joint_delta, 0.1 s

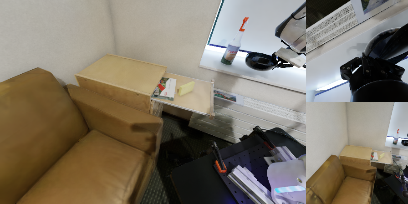R joints -37 44 -12 -97 41 163 -10, 499 -581 122, 34 -26 -90, 91 34 24, 9. Camera 62 442 484, 67 -28 -69, -34 -94 6

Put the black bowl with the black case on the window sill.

R491539494555491469510492
